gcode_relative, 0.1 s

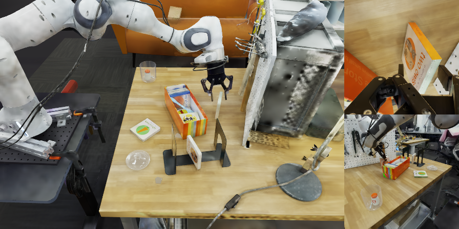R 780 169 89, 18 -42 -89, 96 -11 25, 55. Camera 595 -657 724, -2 74 -67, 100 3 0

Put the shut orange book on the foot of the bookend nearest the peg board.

G91 G1 X0.0 Y0.0 Z0.0 A0.0 B0.0 C0.0 S55.6
